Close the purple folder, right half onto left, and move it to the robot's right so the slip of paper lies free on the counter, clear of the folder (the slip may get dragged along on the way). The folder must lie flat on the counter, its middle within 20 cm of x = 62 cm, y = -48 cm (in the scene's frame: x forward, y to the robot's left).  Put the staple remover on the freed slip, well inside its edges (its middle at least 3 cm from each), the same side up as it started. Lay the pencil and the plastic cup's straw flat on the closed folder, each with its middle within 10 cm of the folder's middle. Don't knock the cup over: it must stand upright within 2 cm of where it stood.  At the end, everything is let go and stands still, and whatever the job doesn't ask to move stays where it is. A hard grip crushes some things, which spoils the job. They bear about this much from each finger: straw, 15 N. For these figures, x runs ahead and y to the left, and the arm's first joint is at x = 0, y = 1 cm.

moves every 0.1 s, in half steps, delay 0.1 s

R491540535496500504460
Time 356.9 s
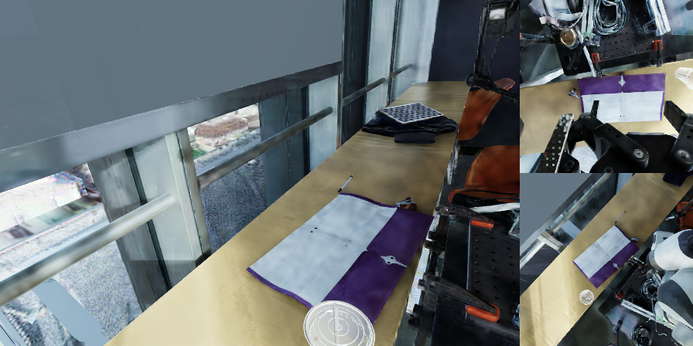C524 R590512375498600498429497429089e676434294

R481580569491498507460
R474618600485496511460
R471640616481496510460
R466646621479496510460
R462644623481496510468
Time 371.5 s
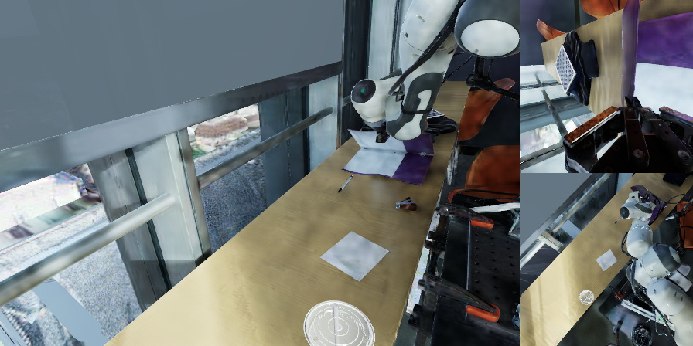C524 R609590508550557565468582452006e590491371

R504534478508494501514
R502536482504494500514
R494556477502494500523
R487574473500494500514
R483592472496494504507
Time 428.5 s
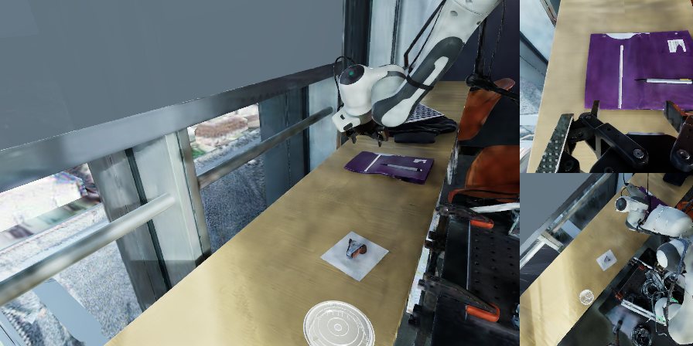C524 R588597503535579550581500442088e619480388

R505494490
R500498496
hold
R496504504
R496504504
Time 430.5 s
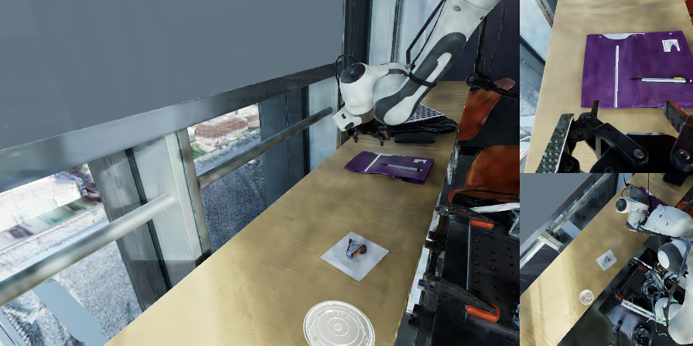C524 R589596501536579549581500441088e620478387

hold
hold
hold
hold
hold
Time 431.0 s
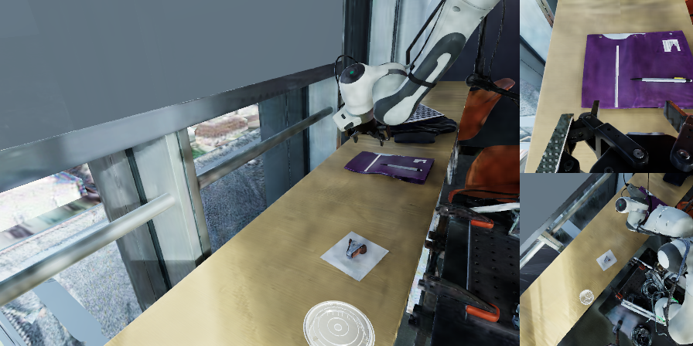C524 R589596501536579549581500441088e619478387

hold
hold
hold
hold
hold
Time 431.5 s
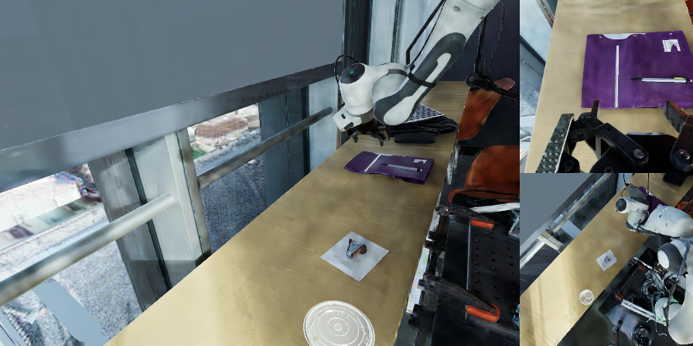C524 R589596501536579549581500441088e619478387

hold
hold
hold
hold
hold
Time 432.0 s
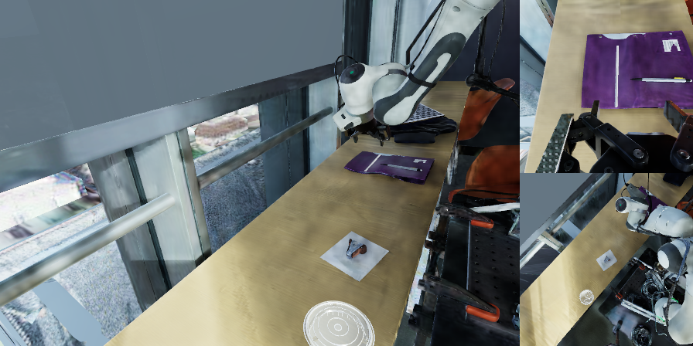C524 R589596501536579549581500441088e619478387

done
